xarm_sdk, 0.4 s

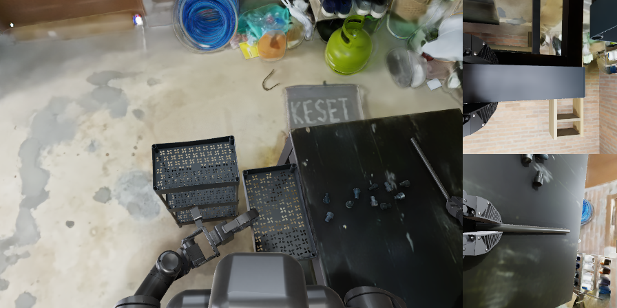R 349 -677 745, 78 26 -57, 29 -95 -4, 12. L 339 -40 710, 47 -88 0, 0 0 100, 49. Camera 51 35 1885, 40 0 -92, -3 -100 -1
right.set_servo_cartesian([348.8, -677.1, 745.4, -176.1, -54.9, 14.0])
right.set_gripper_position(111)
left.set_servo_cartesian([338.8, -40.3, 709.9, 90.2, 0.1, 28.0])
left.set_gripper_position(444)

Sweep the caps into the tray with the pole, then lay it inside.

right.set_servo_cartesian([306.8, -626.5, 748.9, -175.9, -54.7, 7.2])
right.set_gripper_position(0)
left.set_servo_cartesian([338.9, -40.3, 709.7, 90.1, 0.2, 28.0])
left.set_gripper_position(69)
